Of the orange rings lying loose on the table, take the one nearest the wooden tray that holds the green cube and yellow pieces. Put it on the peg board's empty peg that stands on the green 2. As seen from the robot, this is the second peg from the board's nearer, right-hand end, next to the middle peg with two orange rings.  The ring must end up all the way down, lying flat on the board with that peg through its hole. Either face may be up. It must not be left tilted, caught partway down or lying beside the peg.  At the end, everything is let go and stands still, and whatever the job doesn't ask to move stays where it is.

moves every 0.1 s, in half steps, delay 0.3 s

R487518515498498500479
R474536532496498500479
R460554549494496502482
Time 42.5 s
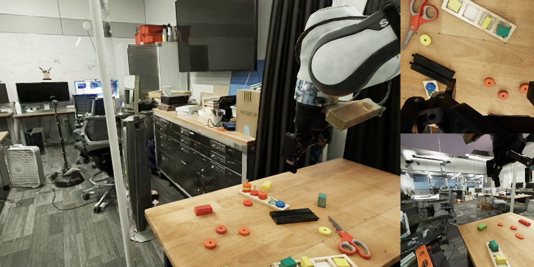C514 R562561393503598519416512448081e615465279

R449566560492494501491
R445570568490494501500
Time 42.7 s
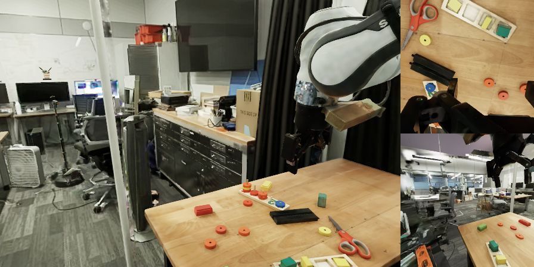C514 R561562393503598518416512448073e615465280

R456550557492494501500
R456550559492494501500
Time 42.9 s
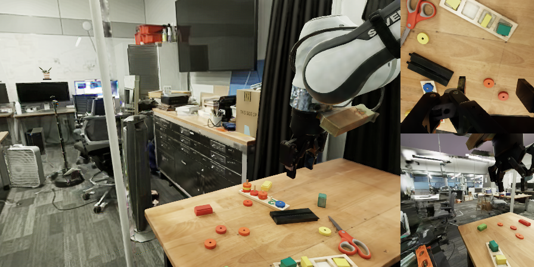C514 R559566396503598518416512447060e612463284

R453552563494494502500
R449558566494492504500
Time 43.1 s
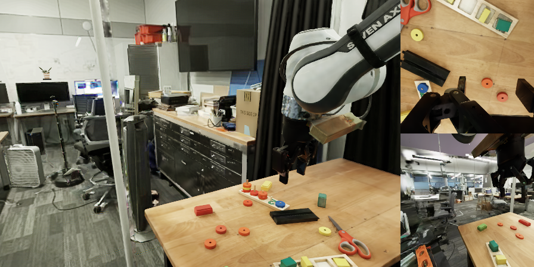C514 R556571399503599516417511446060e608462291

R460546553494494504500
R460550555494494502500
